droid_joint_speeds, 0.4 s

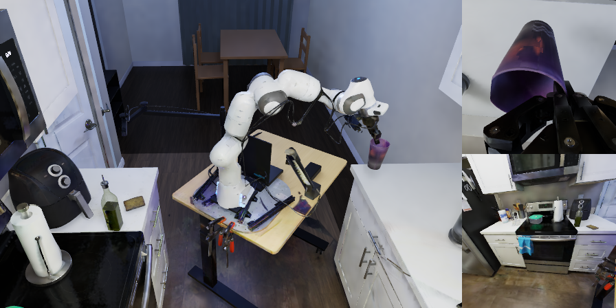R joints 98 16 38 -102 -25 137 20, -474 544 269, -19 37 -91, -79 -61 -8, 6. Camera 1107 802 1160, -67 -48 -56, -58 81 0

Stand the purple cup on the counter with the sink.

[0.18, 0.28, -0.14, 0.15, -0.21, 0.08, 0.15, 1.00]
